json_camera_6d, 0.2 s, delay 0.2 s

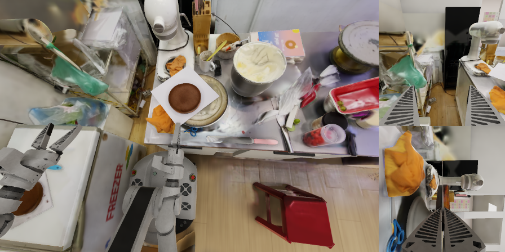R -53 -2 651, 8 -95 30, -9 -30 -95, 2. L -513 2 562, 10 -79 60, 99 5 -11, 119. Camera 731, -9 -29 -95
{"right": {"position": [-0.053, -0.002, 0.651], "rotation": [-0.992, -0.050, 0.113, -0.093, -0.304, -0.948], "gripper": 0.002}, "left": {"position": [-0.513, 0.002, 0.562], "rotation": [-0.056, -0.610, -0.790, 0.993, 0.047, -0.106], "gripper": 0.119}}

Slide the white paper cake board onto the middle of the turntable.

{"right": {"position": [0.004, 0.020, 0.640], "rotation": [-0.993, -0.047, 0.108, -0.089, -0.307, -0.948], "gripper": 0.000}, "left": {"position": [-0.513, 0.002, 0.562], "rotation": [-0.056, -0.610, -0.790, 0.993, 0.047, -0.106], "gripper": 0.119}}
